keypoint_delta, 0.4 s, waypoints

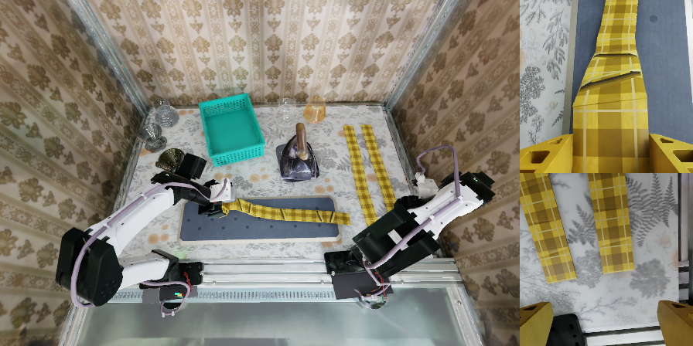R 454 726 265, 2 98 19, 99 0 -11, 69. L -134 749 314, 58 81 6, 6 4 -100, 44. Camera 852, -2 87 50, 100 3 0

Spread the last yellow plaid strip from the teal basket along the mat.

R500500500495500500504500499 L458541490484506527491511440
